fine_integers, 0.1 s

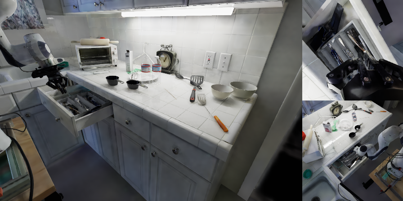R 376 246 207, 20 -10 -97, -81 54 -22, 10. Camera 127 -760 605, 65 60 -46, 69 -73 1
37592,24639,20688,-14238,26374,-2753,984

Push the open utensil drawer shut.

30846,27954,20959,-8809,28091,-1519,333
